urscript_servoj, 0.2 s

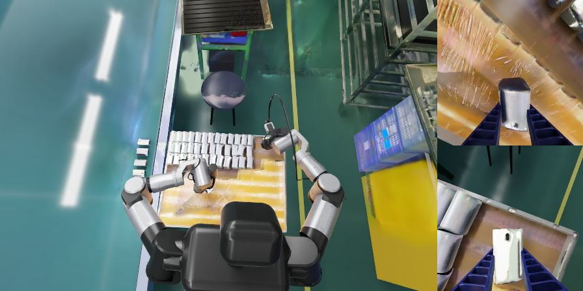R joints -71 -46 67 -63 -74 55 -77, 551 -200 60, 37 15 -91, 38 -93 0, 34. L joints -56 51 -60 -114 66 87 -28, 288 128 60, -1 0 -100, 70 -71 0, 34. Camera 68 48 1319, 34 2 -94, 4 -100 -1
servoj([-1.2374, -0.7967, 1.1623, -1.0970, -1.2974, 0.9538, -1.3526]) # right
rq_move(170) # right
servoj([-0.9725, 0.8960, -1.0527, -1.9962, 1.1502, 1.5237, -0.4819]) # left
rq_move(172) # left

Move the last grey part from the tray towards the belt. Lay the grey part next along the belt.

servoj([-1.2549, -0.8273, 1.1539, -1.1408, -1.3049, 0.9826, -1.3337]) # right
rq_move(189) # right
servoj([-0.9847, 0.9074, -1.0203, -2.0271, 1.1794, 1.5587, -0.4975]) # left
rq_move(188) # left
